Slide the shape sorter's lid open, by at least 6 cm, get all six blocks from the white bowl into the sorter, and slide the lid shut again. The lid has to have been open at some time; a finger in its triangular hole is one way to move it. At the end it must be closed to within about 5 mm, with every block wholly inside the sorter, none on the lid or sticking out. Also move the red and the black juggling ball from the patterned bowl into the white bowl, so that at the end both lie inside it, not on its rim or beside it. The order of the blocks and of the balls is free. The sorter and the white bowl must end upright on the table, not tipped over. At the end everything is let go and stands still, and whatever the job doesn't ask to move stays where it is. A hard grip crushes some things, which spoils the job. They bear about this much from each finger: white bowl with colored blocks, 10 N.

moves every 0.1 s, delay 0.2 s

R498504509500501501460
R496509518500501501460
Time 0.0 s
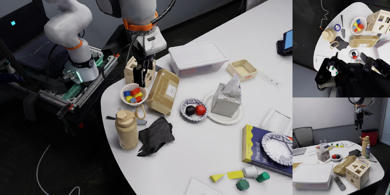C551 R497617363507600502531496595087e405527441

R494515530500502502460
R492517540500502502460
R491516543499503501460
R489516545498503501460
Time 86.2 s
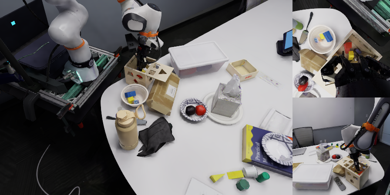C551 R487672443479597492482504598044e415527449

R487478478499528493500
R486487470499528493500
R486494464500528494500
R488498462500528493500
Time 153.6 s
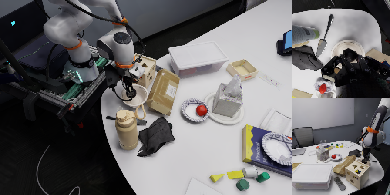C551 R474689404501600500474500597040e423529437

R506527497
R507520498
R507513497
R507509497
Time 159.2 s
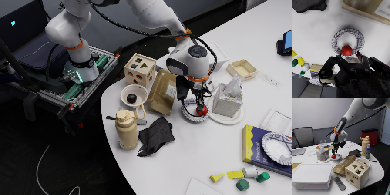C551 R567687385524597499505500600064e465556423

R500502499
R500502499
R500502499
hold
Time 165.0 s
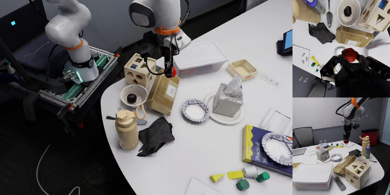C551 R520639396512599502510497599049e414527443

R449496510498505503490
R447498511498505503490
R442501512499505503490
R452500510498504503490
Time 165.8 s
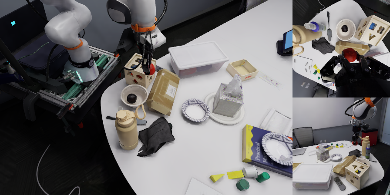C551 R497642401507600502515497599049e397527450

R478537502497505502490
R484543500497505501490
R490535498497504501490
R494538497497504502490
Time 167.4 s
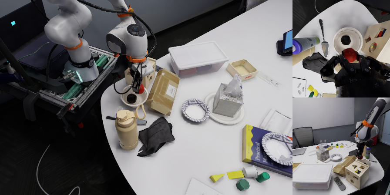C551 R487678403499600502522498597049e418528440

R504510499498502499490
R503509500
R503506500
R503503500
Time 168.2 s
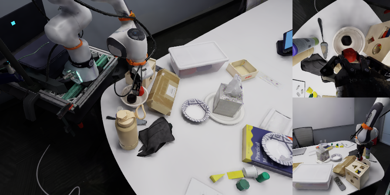C551 R487681403499600501523499597049e422528438

hold
hold
hold
hold
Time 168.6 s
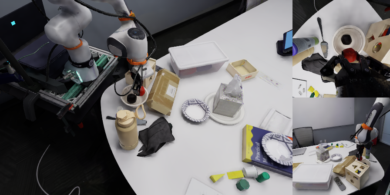C551 R488681403500600500524500597049e422528438

hold
hold
R500509501
R499518501
R499526501
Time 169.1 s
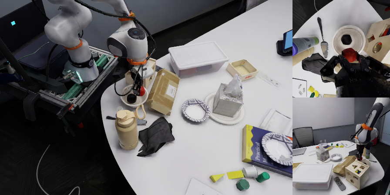C551 R488681402500600500524500597049e424529437

R498532502
R498533502
R499532502
R501523501
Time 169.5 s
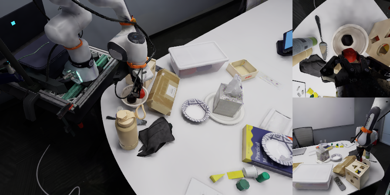C551 R487688402500600499524501597049e429530435

R502514499
R502506499
R501501499
R501499499501501500515
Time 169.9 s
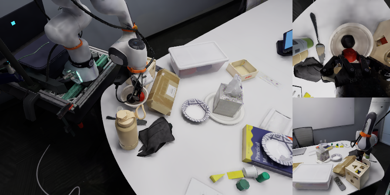C551 R487694403500600499523501597049e436533432

R500497499501501500515
R500496500501500500515
R500494500501500500508
R499485500
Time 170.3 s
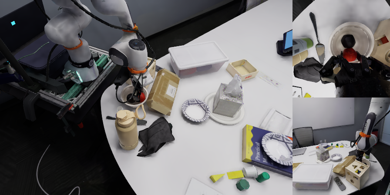C551 R488694403500600499524501597064e436534432

R499477501
R498460502
R496446503
R496434505501500501524
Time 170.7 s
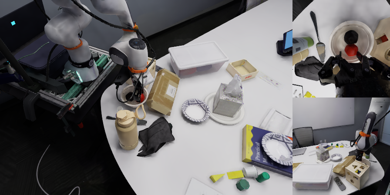C551 R489693402500600499524501597064e434533433

R496428508500500501524
R495432511500500501520
R495438513500500501511
R494452513
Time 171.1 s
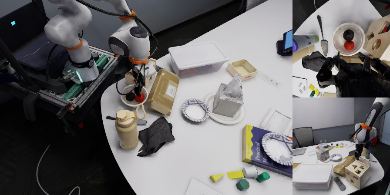C551 R490675403501600500524500597086e419528440

R494463512
R493477509
R492487507
R492493505
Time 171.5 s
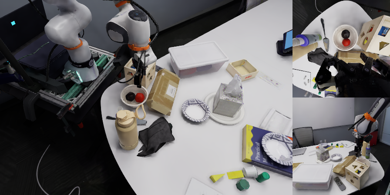C551 R491663405502600499524500597087e407526446

R492496505
R492496505
R492496505
R494496504
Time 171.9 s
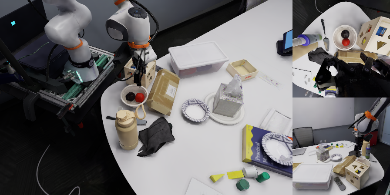C551 R491663405502600499524500597087e405526447

R496496502
R498497501
hold
hold
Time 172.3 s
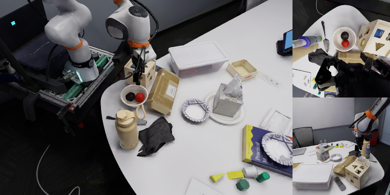C551 R489661406500600500524500597087e404526447

hold
R499502500
hold
hold
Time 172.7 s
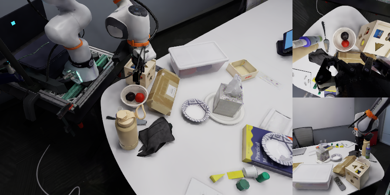C551 R489661406499600500524500597087e403526448

hold
hold
hold
hold
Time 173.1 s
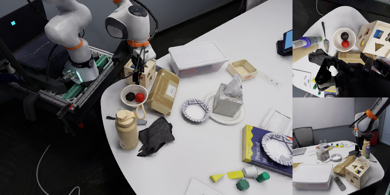C551 R489661406499600500524500597087e403526448

hold
hold
hold
hold
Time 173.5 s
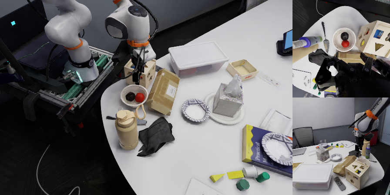C551 R489661406499600500524500597087e403526448

hold
hold
hold
hold
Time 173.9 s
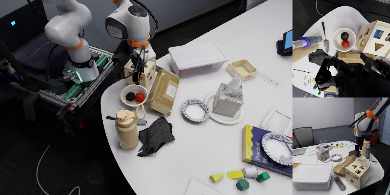C551 R489661406499600500524500597087e403526448

done
